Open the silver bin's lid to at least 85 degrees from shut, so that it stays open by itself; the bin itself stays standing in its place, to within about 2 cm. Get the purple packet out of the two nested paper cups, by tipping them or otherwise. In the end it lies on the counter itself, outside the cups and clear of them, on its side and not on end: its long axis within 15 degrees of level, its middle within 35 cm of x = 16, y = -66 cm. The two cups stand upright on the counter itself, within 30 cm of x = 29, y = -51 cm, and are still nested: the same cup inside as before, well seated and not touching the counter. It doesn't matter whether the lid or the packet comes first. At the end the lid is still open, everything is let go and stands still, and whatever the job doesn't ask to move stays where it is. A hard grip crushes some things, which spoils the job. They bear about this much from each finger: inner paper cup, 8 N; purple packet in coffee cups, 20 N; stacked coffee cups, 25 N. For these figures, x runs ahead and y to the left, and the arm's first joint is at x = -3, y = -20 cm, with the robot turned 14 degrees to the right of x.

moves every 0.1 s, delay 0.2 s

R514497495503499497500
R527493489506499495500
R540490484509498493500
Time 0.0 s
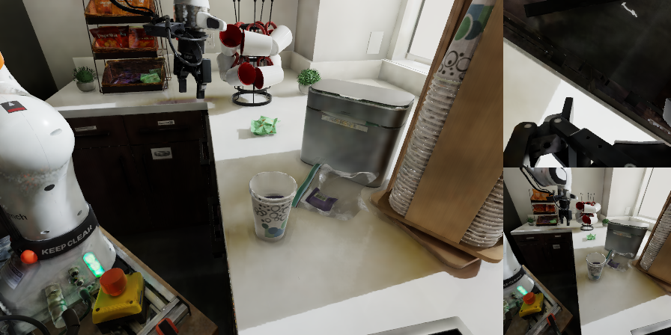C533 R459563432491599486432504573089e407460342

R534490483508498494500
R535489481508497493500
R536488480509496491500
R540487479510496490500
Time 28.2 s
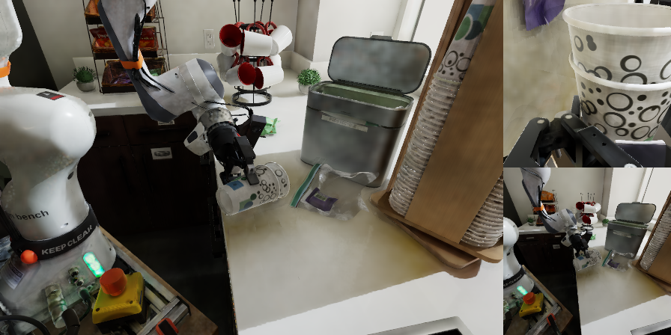C533 R501589356539540417522409466075e425464363

R495492495519519457500
R496492495518519456500
R496492496518519456500
R496492496519519456500
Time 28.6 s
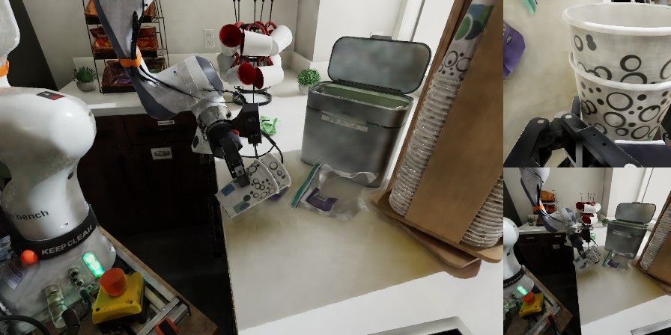C533 R500588356539541417478417448075e425464361

R497492496519519456500
R497492495519519456500
R497492495519520456500
R497492495519520456500
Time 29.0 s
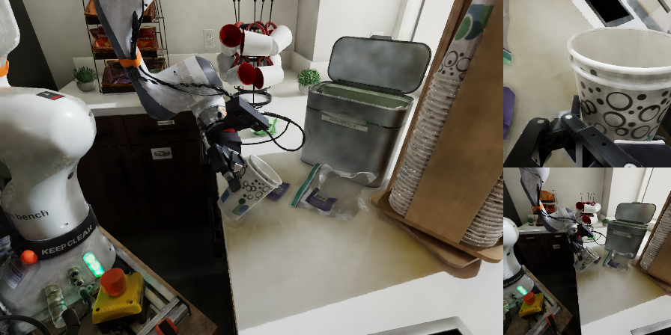C533 R500588356539541417437446444075e425464361

R501492491511514460500
R505492486502510466500
R508493482495506470500
R511494482491504474500
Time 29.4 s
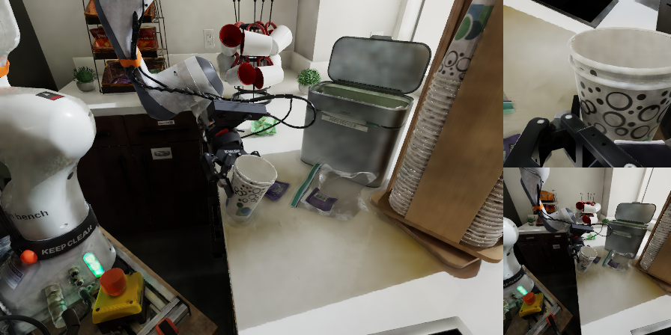C533 R500588355539539416414482452075e425465363

R512494485490502477500
R512496492492500483500
R511497497494499488500
R510495501496499491500
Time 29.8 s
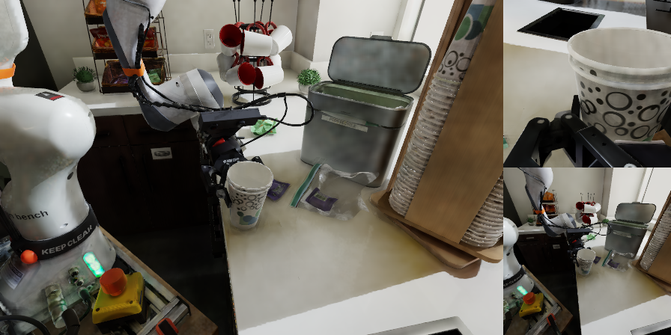C533 R501589349540527412410494457075e426467370

R509497502497499492500
R507499502498499493500
R506501501499499494500
R505501501499499495500
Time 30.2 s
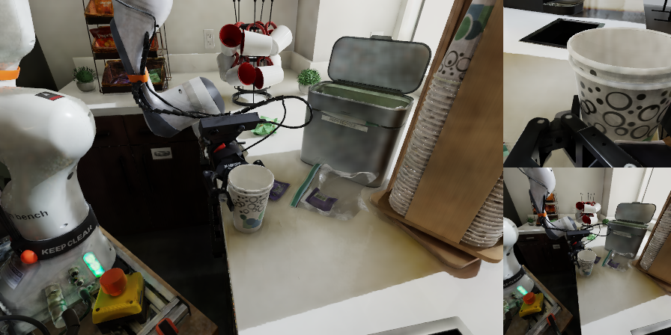C533 R502590349541523412410496457075e426469375

R505501501500499495500
R504501501500499495500
R504501501500499496500
R504501501500499496500
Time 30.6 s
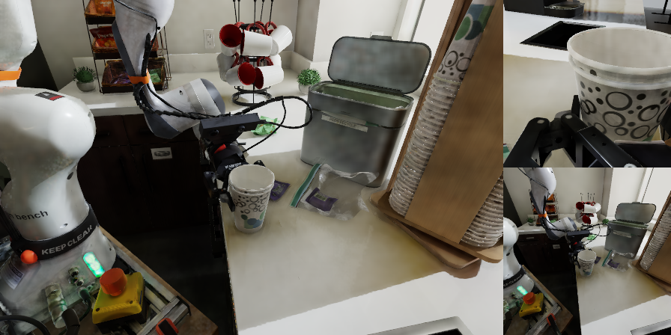C533 R502590349541522412410497457075e427470377

R504501501500499496500
R504501501500499496500
R504500501500499496500
R502500501500499496514
R500500500500499496514
R494498512500499496512
R489494524501499496500
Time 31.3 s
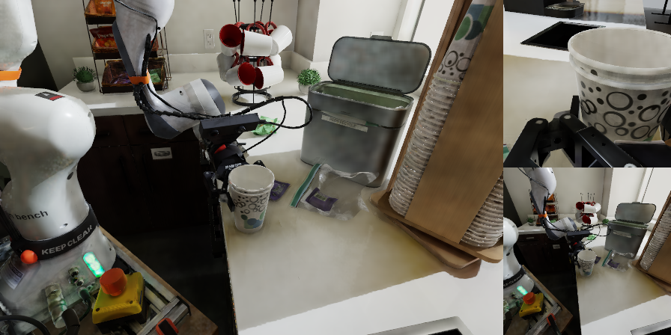C533 R502590349541522412410496457086e426470377

R485488533501499495500
R485482536500499495500
R486479531499499495500
R484471532498500496500
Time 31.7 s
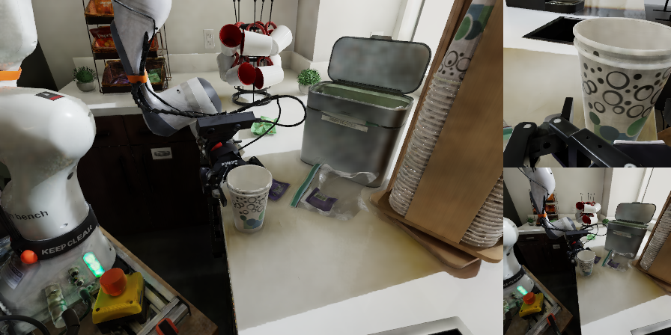C533 R499591357542523412410497456089e425470378

R482463535498500496500
R486467527499500497500
R491474517
R496481506
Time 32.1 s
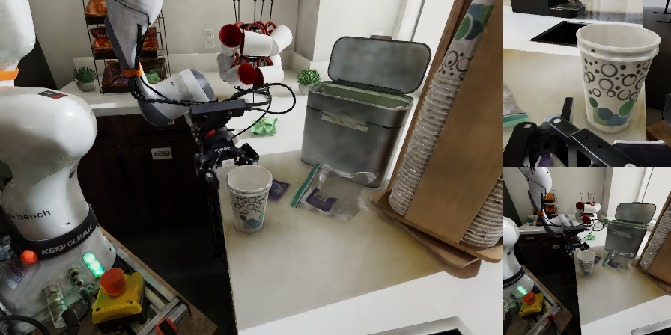C533 R494585366543522412410498456089e422470378

R498486499
R498487498499501497500
R498488498499501497500
R498490499
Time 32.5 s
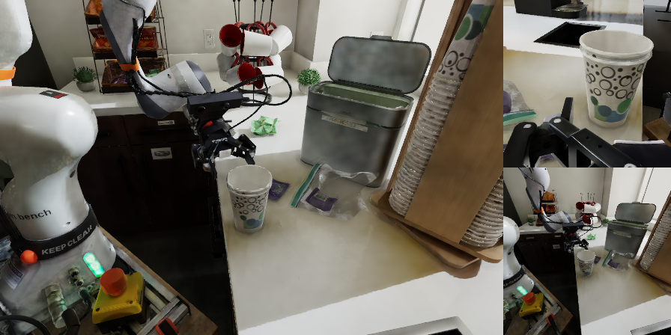C533 R494583368543522412410498456089e421469376

R499493500
R499496501
hold
hold
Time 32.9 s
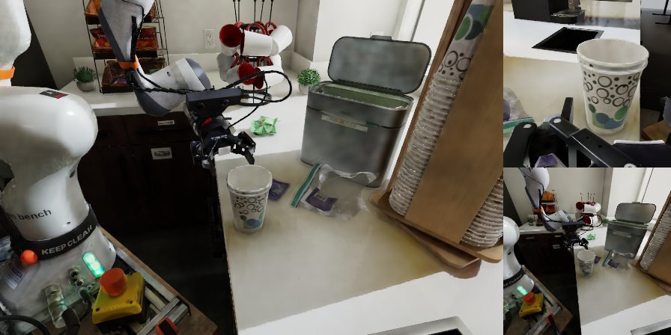C533 R493581368542521412410499457089e421468375

hold
R501501498
R501501498
R501501498
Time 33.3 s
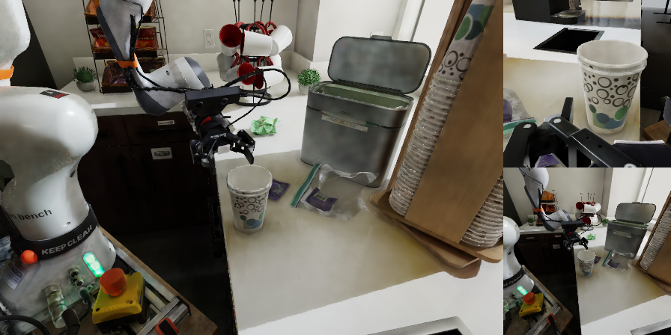C533 R493580368543521412410500456089e421468375

hold
hold
hold
hold
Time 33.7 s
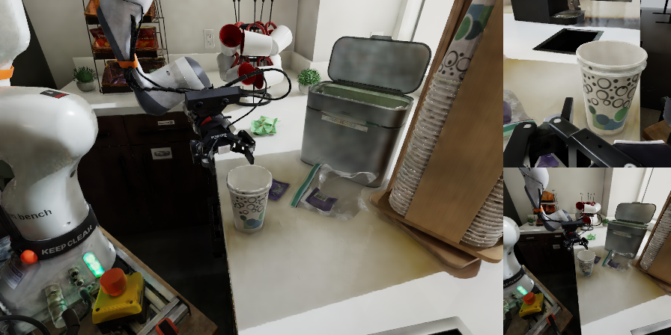C533 R493580368542521412410500457089e421468375

hold
hold
hold
hold
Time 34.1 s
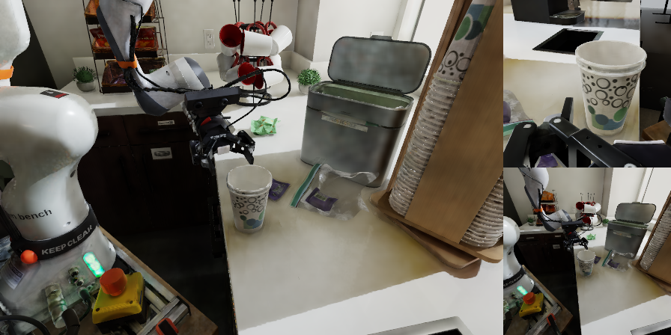C533 R493581368542521412410500457089e421468375

hold
hold
hold
hold
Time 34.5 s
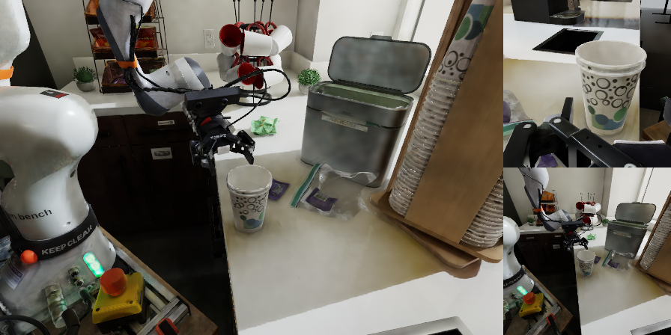C533 R493581368542521412410500457089e421468375

hold
hold
hold
hold
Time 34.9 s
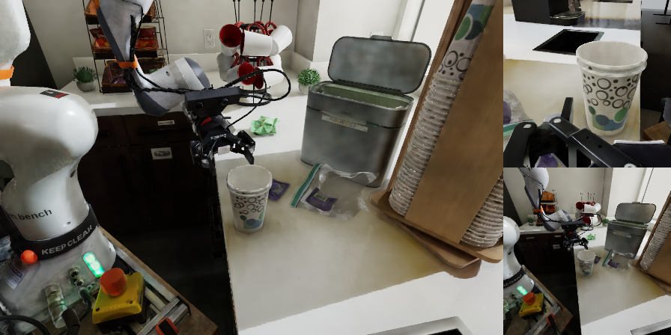C533 R493581368543521412410500456089e421468375

done
